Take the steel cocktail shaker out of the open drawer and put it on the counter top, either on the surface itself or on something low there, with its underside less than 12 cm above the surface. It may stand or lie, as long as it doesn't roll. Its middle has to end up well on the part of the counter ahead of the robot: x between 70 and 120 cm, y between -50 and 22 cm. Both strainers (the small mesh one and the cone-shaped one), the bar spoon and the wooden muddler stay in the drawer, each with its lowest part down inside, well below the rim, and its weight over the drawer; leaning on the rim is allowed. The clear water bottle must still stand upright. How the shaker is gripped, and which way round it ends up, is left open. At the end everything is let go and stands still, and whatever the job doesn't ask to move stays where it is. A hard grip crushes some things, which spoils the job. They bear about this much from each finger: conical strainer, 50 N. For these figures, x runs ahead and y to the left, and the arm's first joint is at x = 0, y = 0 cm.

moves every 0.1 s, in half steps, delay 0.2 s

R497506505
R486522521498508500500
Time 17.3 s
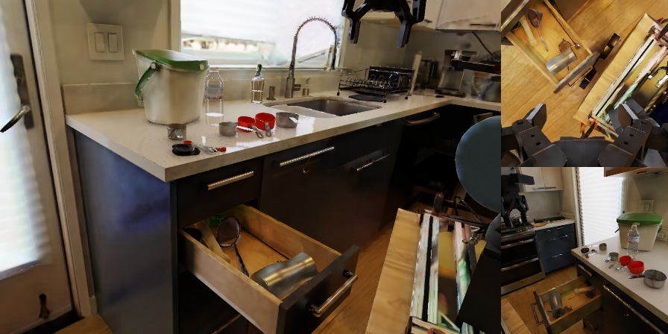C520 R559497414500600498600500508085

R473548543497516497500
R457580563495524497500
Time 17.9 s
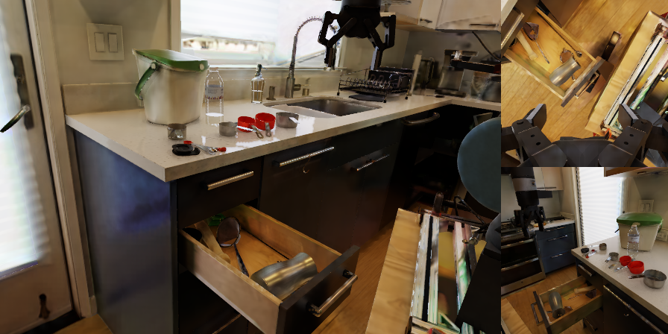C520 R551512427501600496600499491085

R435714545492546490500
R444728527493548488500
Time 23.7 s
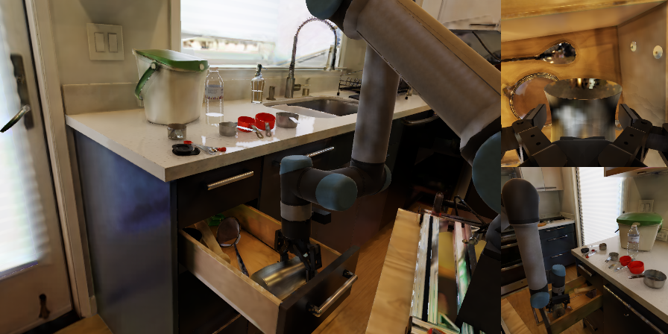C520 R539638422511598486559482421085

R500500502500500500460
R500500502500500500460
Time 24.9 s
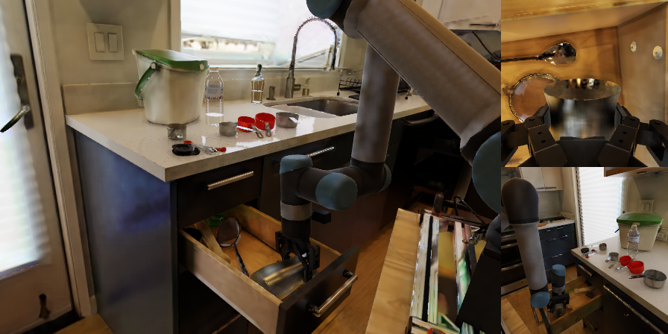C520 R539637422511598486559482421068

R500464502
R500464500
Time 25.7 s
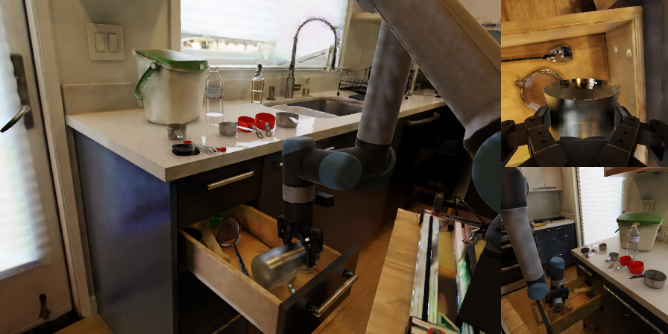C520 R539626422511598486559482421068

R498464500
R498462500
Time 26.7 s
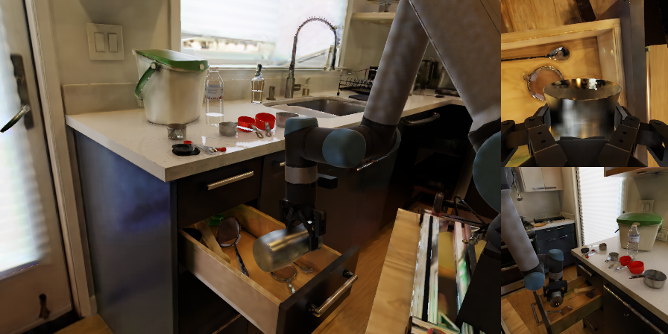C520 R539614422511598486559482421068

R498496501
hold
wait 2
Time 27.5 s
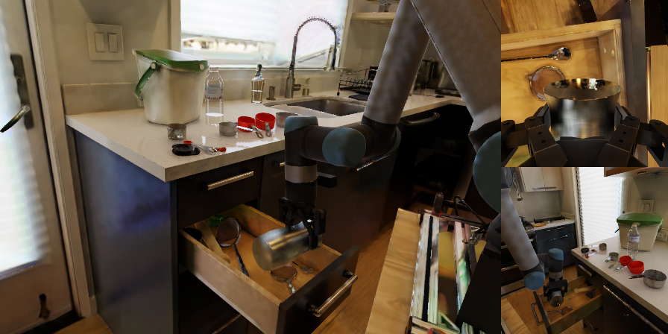C520 R539613423510599487560484421068

R517406663534476513490
R531380687541474510490
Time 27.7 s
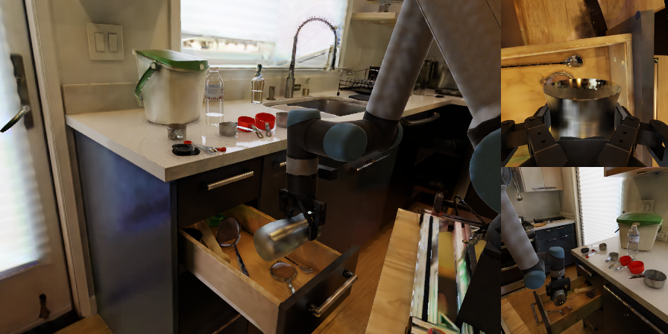C520 R539608431508599493563490423068

R551358700548472504490
R572336704552472499490
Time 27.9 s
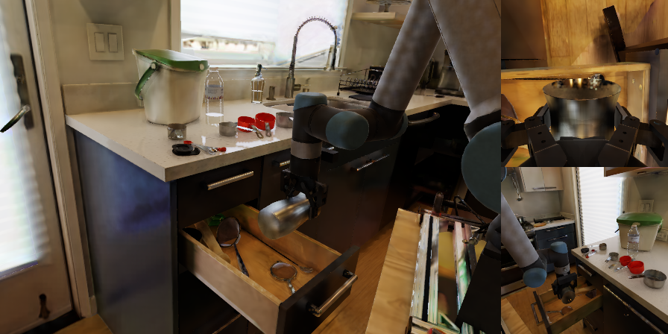C520 R540600446504600504570500428068

R595320697554472491490
R611308681551476484490
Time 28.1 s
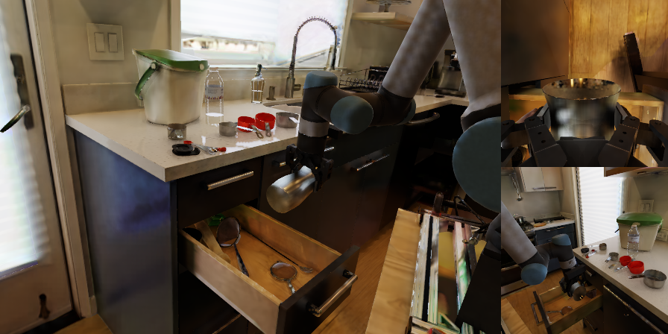C520 R545586465502598520576512436068

R623306659551478478490
R626314631546482474490
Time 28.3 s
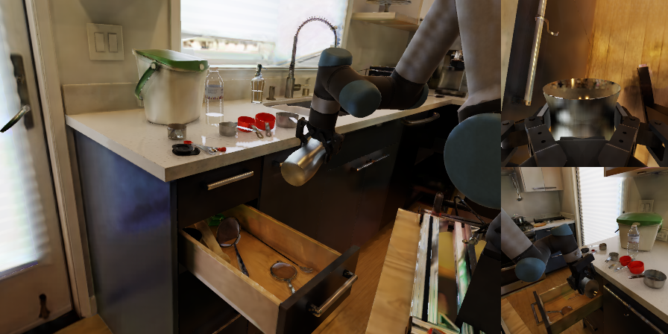C520 R554570482502593536581520445068

R621328603539486475490
R607352574533492477490
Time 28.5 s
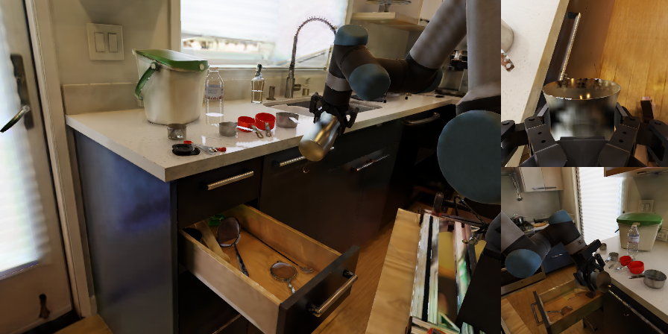C520 R565552496506586551586521454068

R584384550525496482490
R554428530516498485490
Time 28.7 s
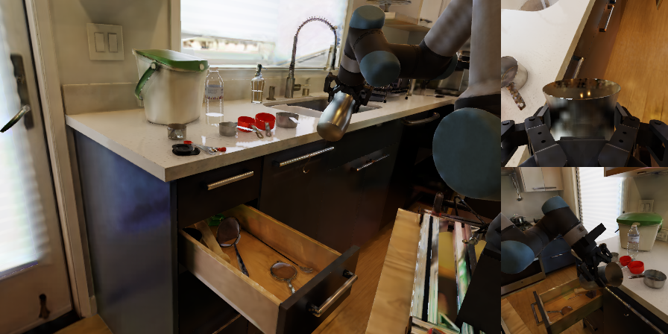C520 R576537505510579561590519460068

R525466515506500493490
R509490506
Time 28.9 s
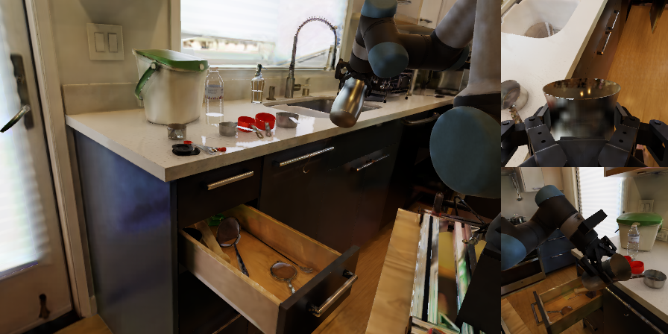C520 R583527509513573567591517463068

R505496503
R503496503
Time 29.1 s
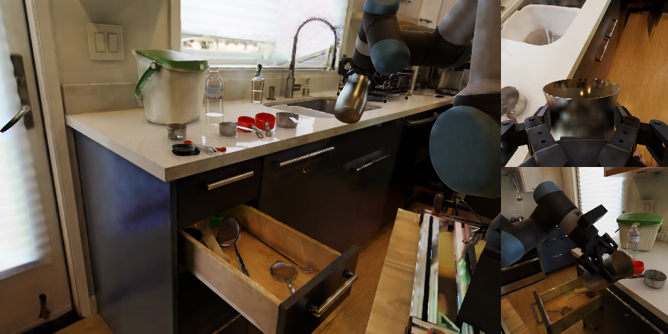C520 R584525509514572568592516463068

R503496503
R501498502
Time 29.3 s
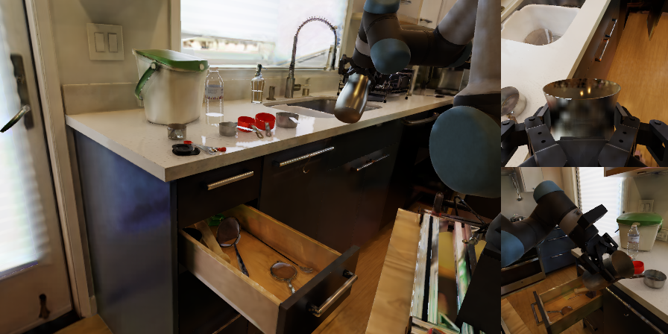C520 R584525509515572568592516463068

hold
hold
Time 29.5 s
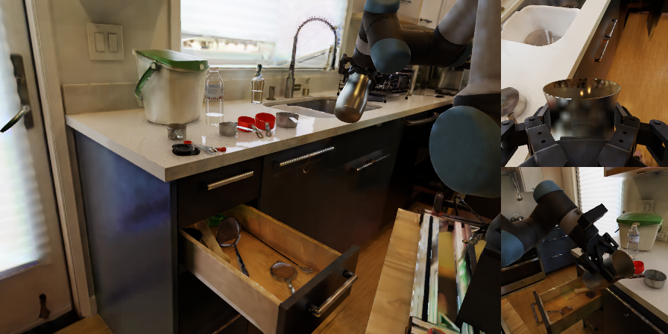C520 R585525510515572568592516463068

R497498512502498500490
R487494542508492500490
R475488584518486501490
R460486624527480499490
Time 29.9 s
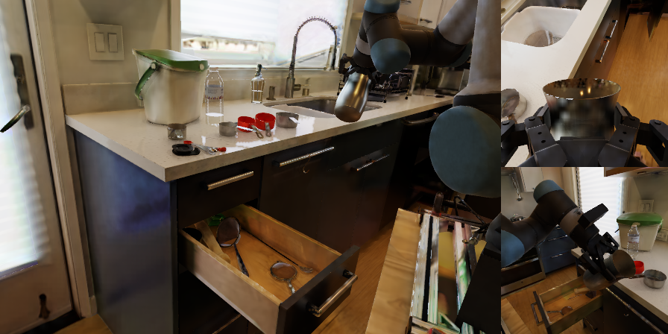C520 R584524511514571569592517464068

R450486650533476498490
R440492664538470495490
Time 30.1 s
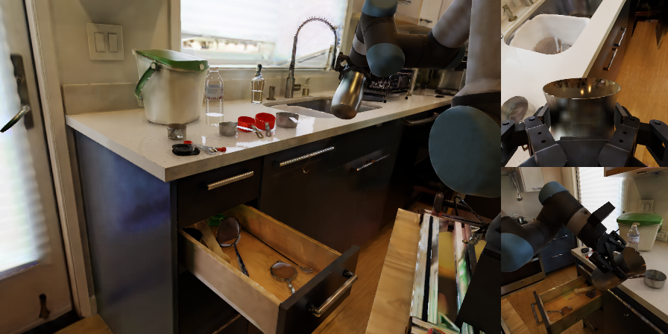C520 R582523520510567574594519470068

R434500665543468492490
R432510654548468489490
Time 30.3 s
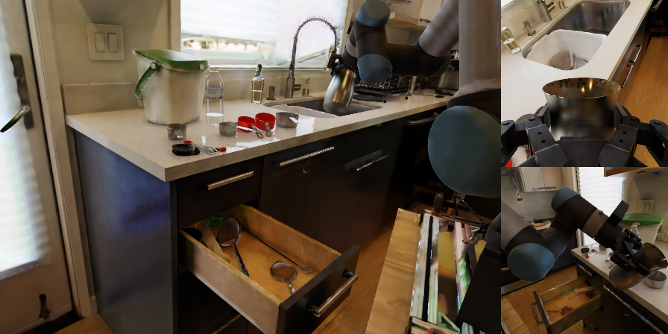C520 R577521534505558582596521480068

R435522634550468488490
R437534610551470486490
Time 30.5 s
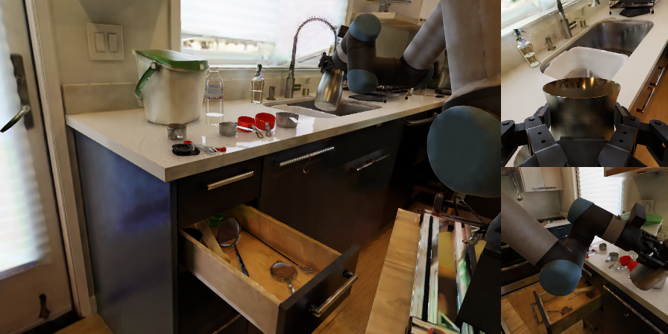C520 R571520549497545589598520493068

R442544582547472485490
R450548560543478484490
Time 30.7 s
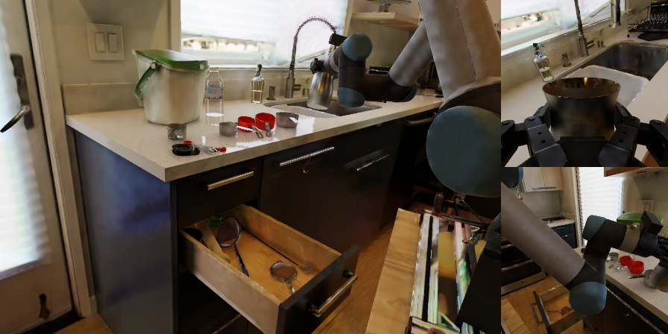C520 R565522562489530595598517506068

R456548534536482486490
R468542519528488488490
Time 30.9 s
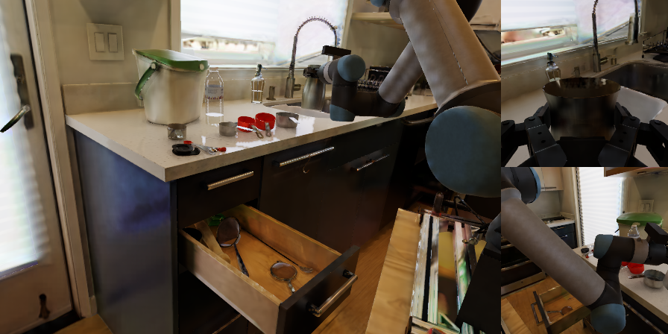C520 R560525569483515597598510516068

R478532507517492492490
R487518503507496496490
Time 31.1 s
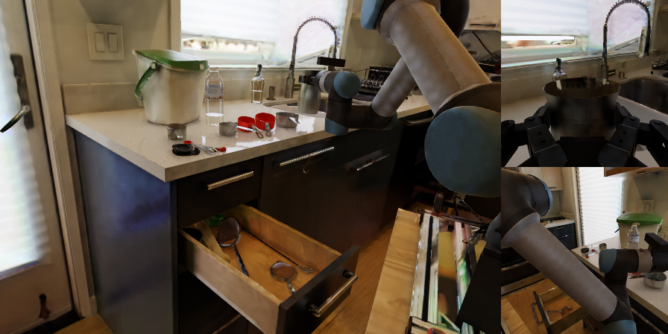C520 R557529572478505597598504522068

R492510498
R494506499
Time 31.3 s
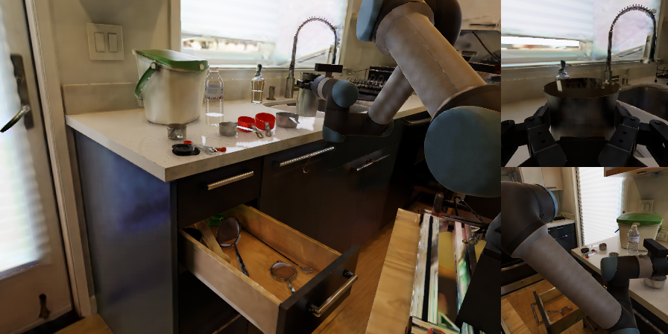C520 R556531573476500597597500524068

R494506499
R494506499
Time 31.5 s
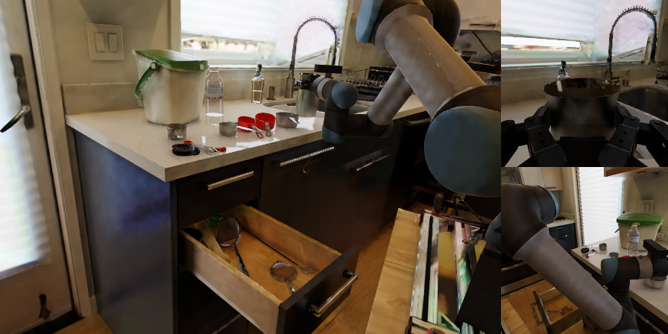C520 R556531573476500597597500524068

R495508497
R497506497
R498504500
hold
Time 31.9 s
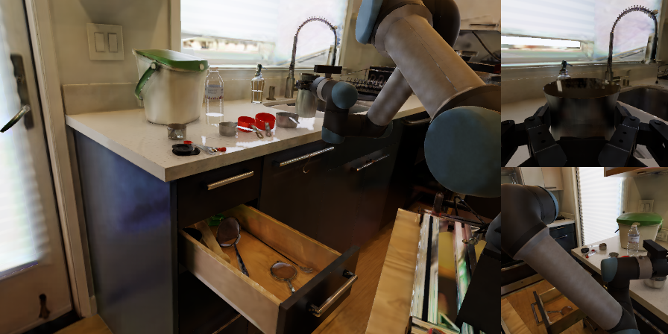C520 R555531573476500597597500524068

hold
R500504500
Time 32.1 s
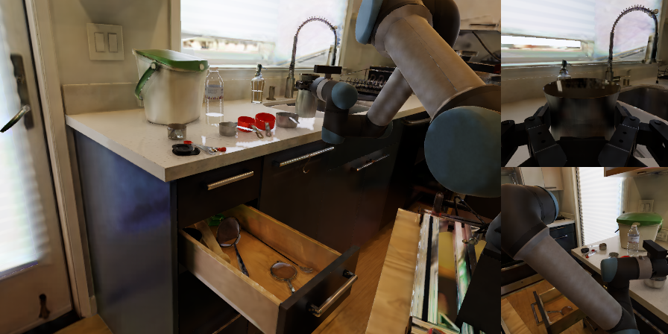C520 R555532573476500597597500524068

R500508500
R500512500
R500510500
R500508500
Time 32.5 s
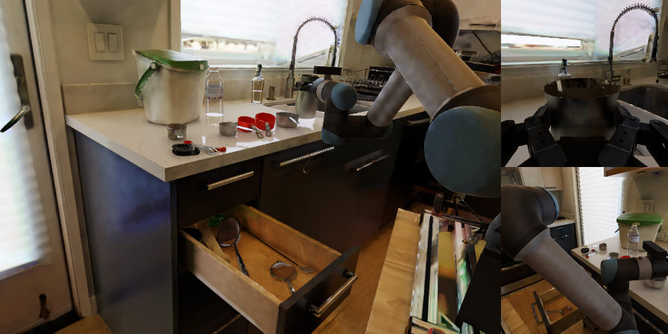C520 R555533573476500597597500524068

R500504500
R500504500
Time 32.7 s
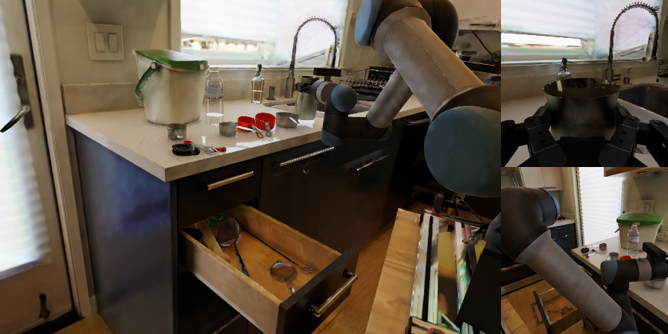C520 R555534573476500597597500524068

R500504502
R500504502
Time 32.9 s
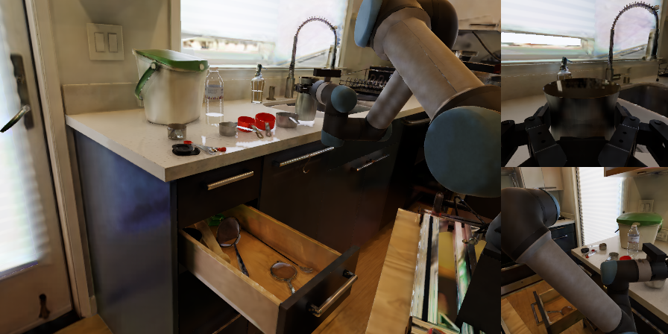C520 R555534573476501597597500524068

R500504502
hold
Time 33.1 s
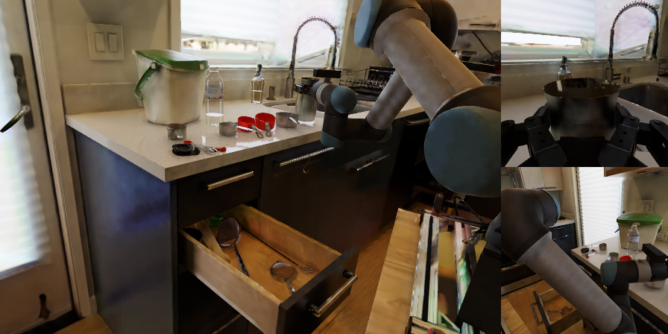C520 R555535573476501597597500524068

R500502500
R500502500
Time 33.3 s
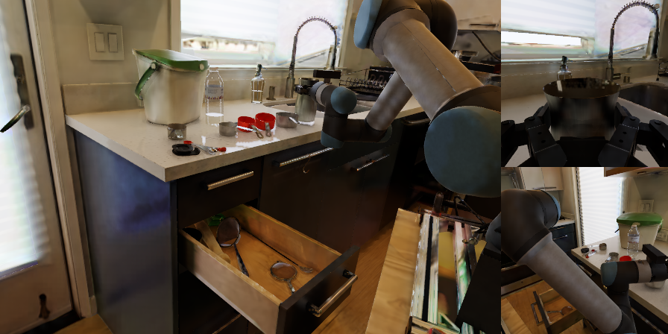C520 R555536573476501597597500524068

R500504500
R500504500
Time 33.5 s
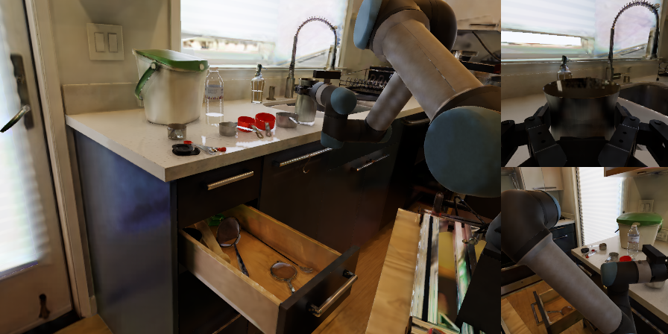C520 R555536573476500597597500524068

R500504500
R500504502
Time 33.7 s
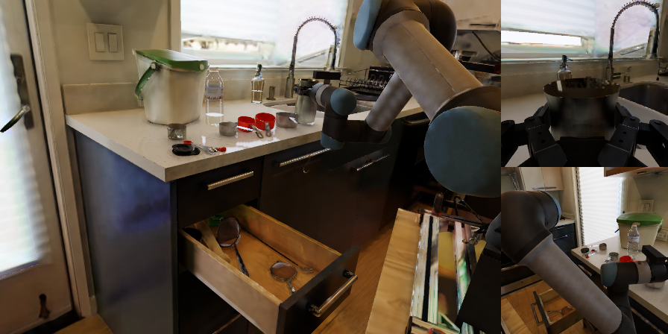C520 R555536573476500597597500524068

hold
hold
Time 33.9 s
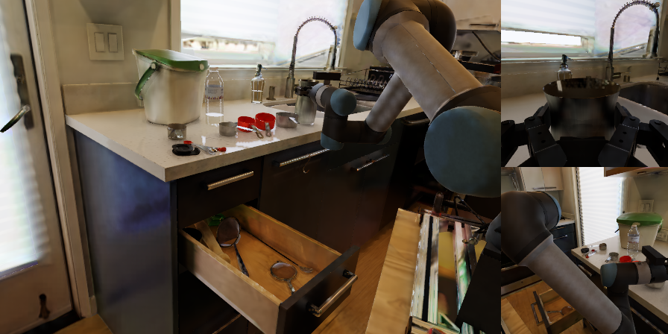C520 R555537573476501597597500524068

hold
hold
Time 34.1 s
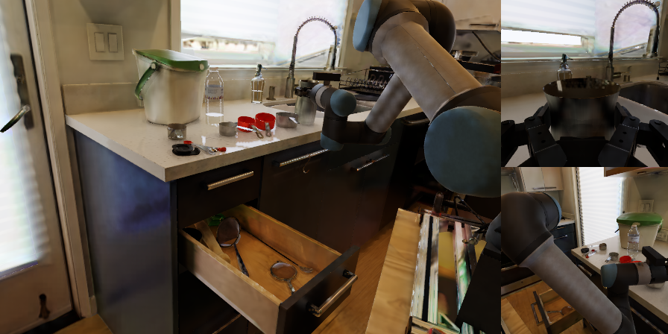C520 R555537573476500597597500524068

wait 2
R500500500500500500517
R500500500500500500517
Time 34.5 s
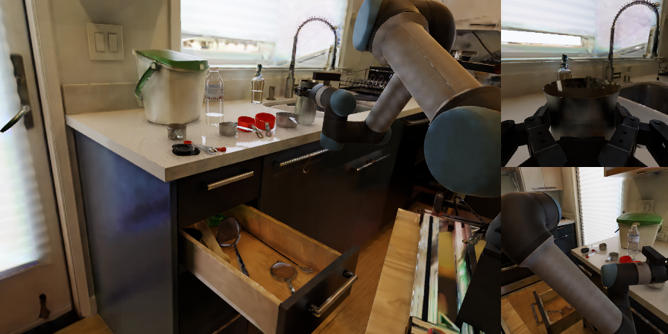C520 R555537573476500597597500524068

R500500500500500500517
R500500500500500500513
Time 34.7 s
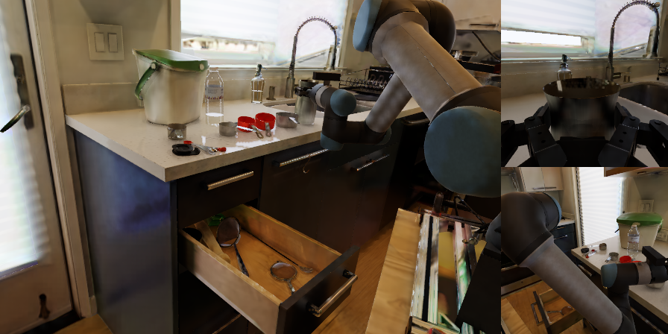C520 R555537573476500597597500524070

hold
hold
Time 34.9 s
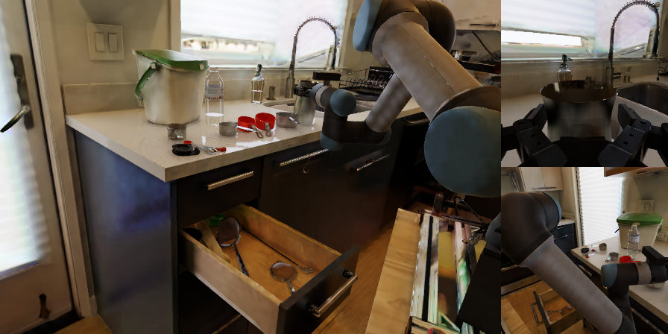C520 R555537573476500597597500524084

hold
hold
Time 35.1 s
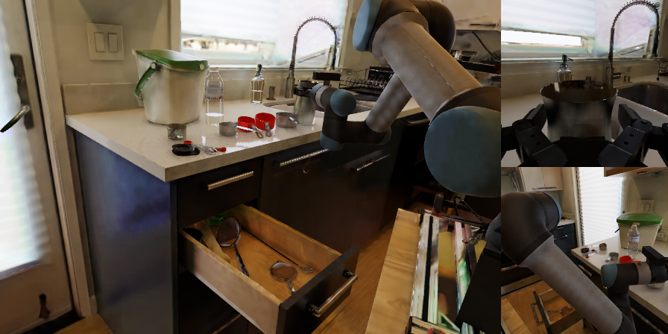C520 R555537573476500597597500524085

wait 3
R502494490
R505486481
R507480473
R509478473
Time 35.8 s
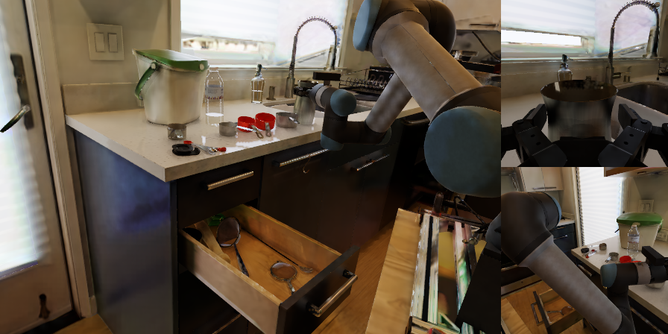C520 R555537572475500597597500525085

R511476474
R513476474
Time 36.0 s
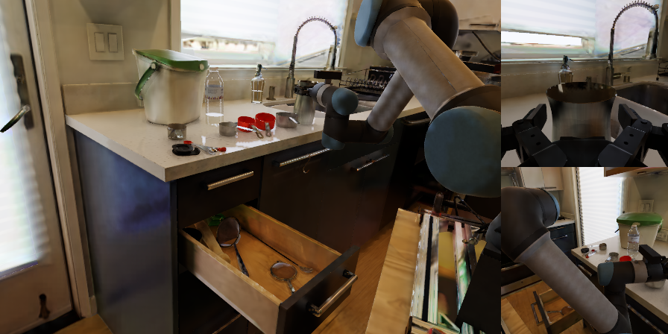C520 R555535569475501597597500525085

R512474476
R512476476
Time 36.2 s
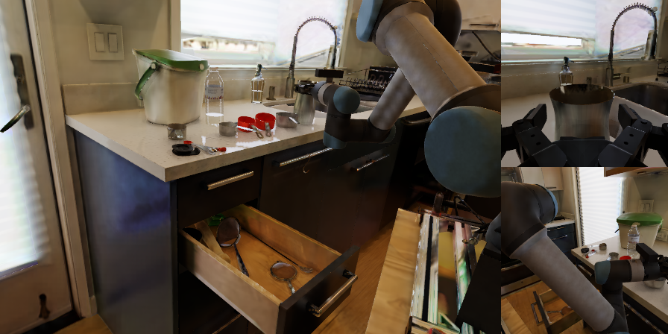C520 R556534567475501597597500525085

R510480484
R511482482
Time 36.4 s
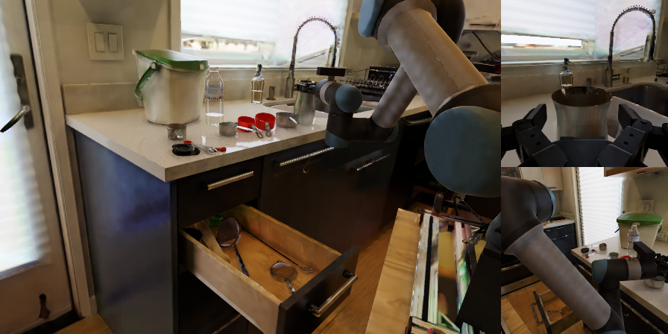C520 R556532565475501597597500525085

R511480480
R513476474
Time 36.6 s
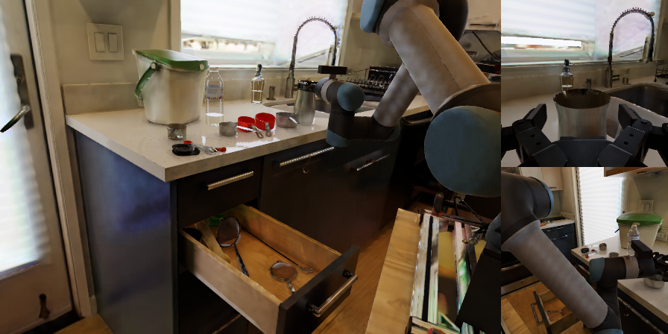C520 R557531563475501597597500525085

R513474474
R513474474
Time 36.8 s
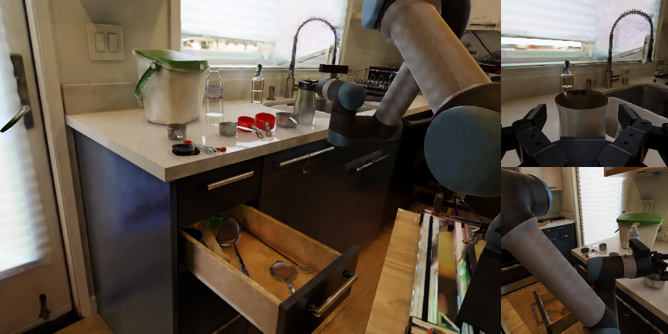C520 R557530561475501597597500525085

R513474474
R513476474
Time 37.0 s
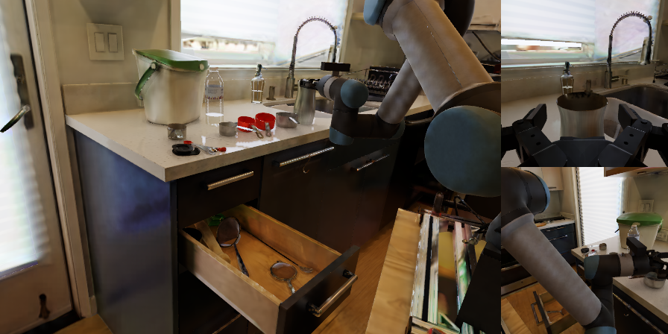C520 R558528559475501597597500525085

R513476474
R508482484
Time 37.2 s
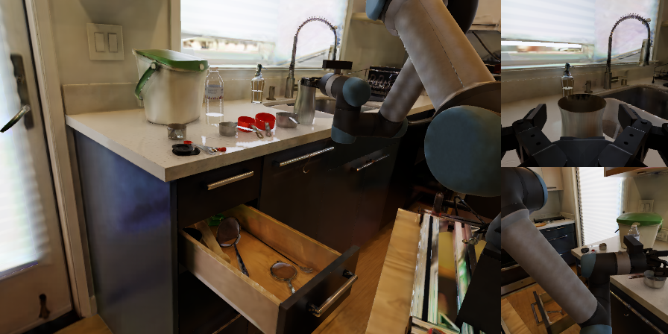C520 R559526556475501597597500525085

R506488493
R504494499
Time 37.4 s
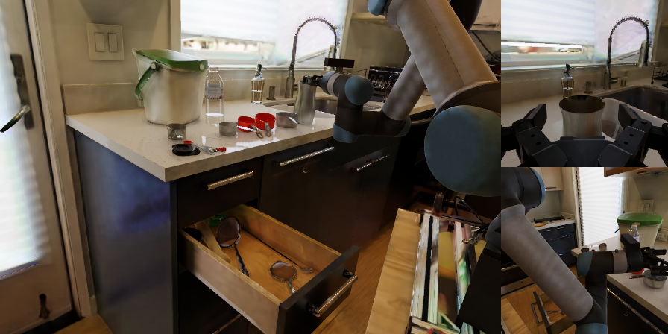C520 R559525554475501597597500525085

R504494499
R504494499
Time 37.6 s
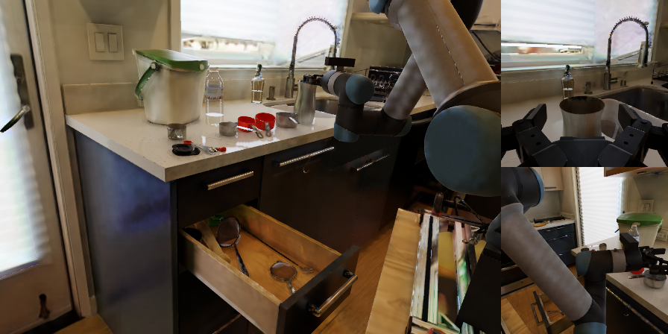C520 R559524553475500597597500525085

R504496501
hold
hold
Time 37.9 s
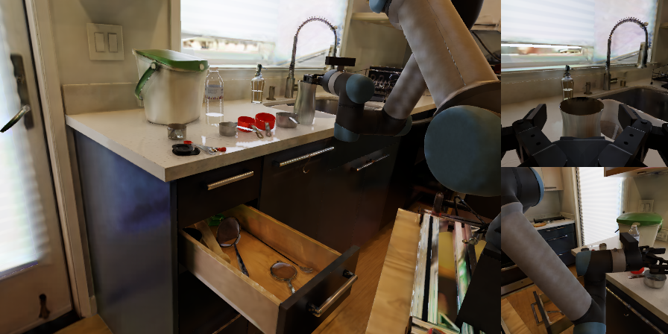C520 R560524553475500597597500525085

hold
hold
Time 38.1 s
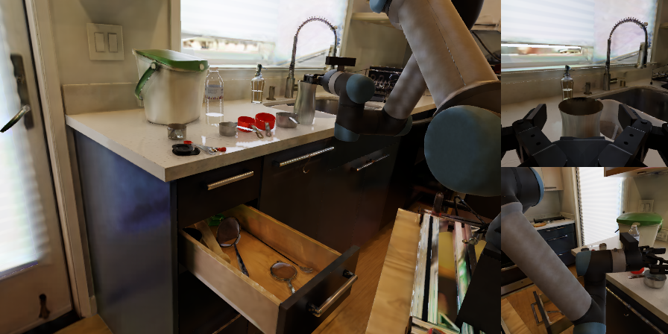C520 R560524554475500597597500525085

hold
hold
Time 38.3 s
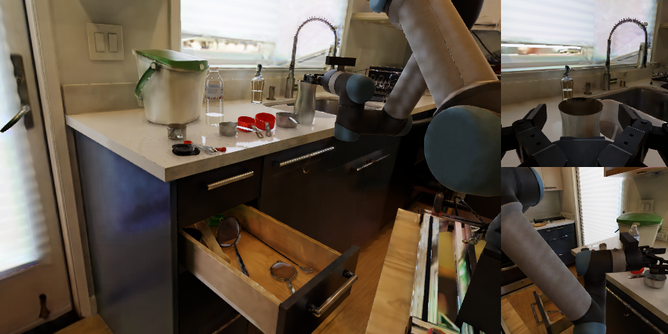C520 R560523554475500597597500525085

hold
hold
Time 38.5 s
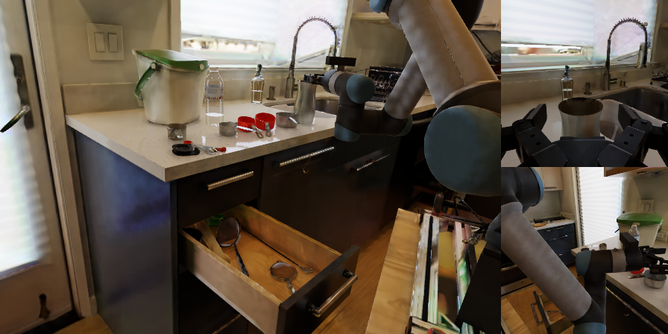C520 R560523554475500597597500525085

hold
hold
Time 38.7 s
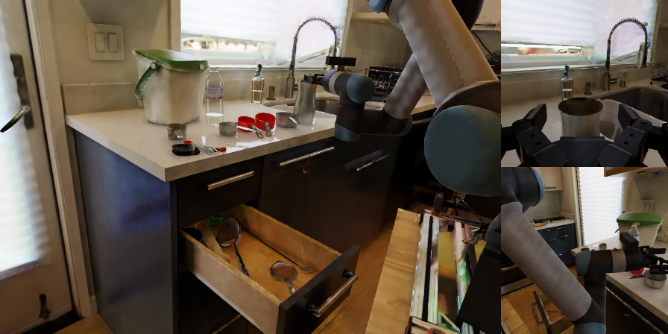C520 R560523554475500597597500525085

hold
hold
